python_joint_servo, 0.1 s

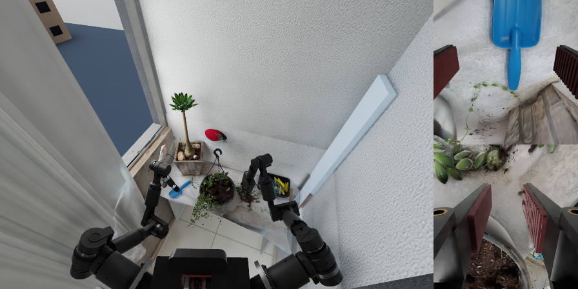R joints -51 83 104 -104 23 135 103, 466 -225 133, 4 6 -100, -97 -23 -5, 29. L joints 29 110 -106 -86 10 124 -156, 527 252 110, 19 -13 -97, 71 70 5, 83. Camera -128 -46 1254, 68 0 -73, 1 -100 1
right.servo_j([-0.896, 1.442, 1.810, -1.807, 0.408, 2.357, 1.796])
right.gripper.move(0.029)
left.servo_j([0.499, 1.912, -1.859, -1.508, 0.179, 2.161, -2.728])
left.gripper.move(0.083)

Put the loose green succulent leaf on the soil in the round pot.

right.servo_j([-0.931, 1.440, 1.835, -1.829, 0.387, 2.375, 1.824])
right.gripper.move(0.030)
left.gripper.move(0.086)
